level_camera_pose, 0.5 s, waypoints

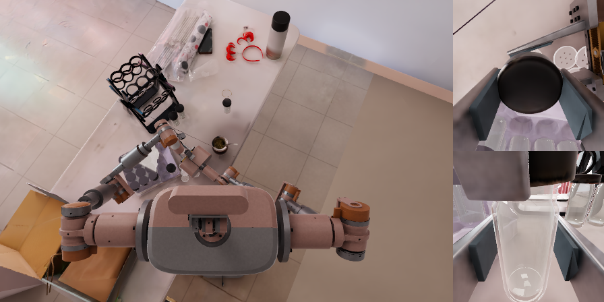R -252 1300 476, -77 5 64, 64 0 77, 39. L -251 1255 472, 4 100 8, 51 5 -86, 43. Camera 1355, -1 94 33, 100 1 0
R437825369423505564564500577039 L437814368504600508551505414043

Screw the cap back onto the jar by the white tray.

R437825369423505564564500577000 L437815368500600500551499414000
